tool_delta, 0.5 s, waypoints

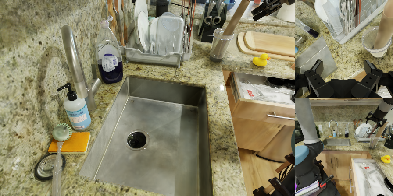R 451 234 769, -71 69 14, 57 45 68, 85. Camera 673, 1 68 73, 100 -2 0

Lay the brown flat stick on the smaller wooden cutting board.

R541591496505537453500
